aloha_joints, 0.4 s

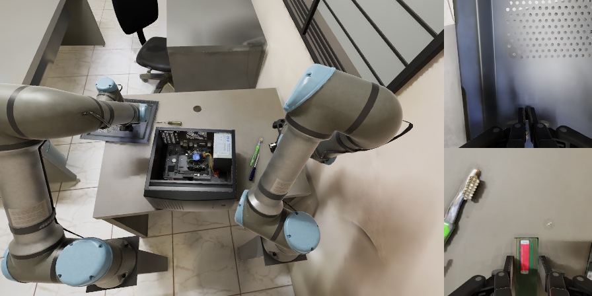R joints 56 -63 132 -157 -90 -37, 429 -438 12, 0 -1 -100, 6 -100 1, 36. L joints 80 -49 100 -139 -91 -90, 638 330 23, 0 0 -100, 98 -18 0, 8. Camera -59 -14 980, 48 -12 -87, -13 -99 6
[1.398, -0.863, 1.739, -2.431, -1.592, -1.570, 0.09, 0.985, -1.106, 2.307, -2.748, -1.576, -0.653, 0.41]

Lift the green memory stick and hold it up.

[1.398, -0.859, 1.739, -2.435, -1.593, -1.580, 0.28, 0.985, -1.106, 2.307, -2.748, -1.576, -0.653, 0.00]
